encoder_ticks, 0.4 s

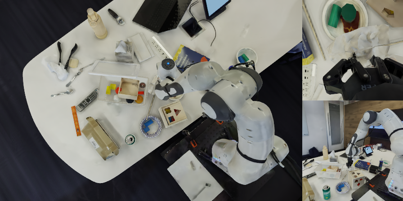R joints -7 46 5 -117 0 162 -20, 558 -2 87, -2 7 -100, -26 96 7, 41. Camera 354 265 1296, 14 -12 -98, -64 -77 0
1967,2567,2107,713,2046,3891,1825,41

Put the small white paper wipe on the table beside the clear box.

1948,2613,2172,709,2023,3902,1731,2
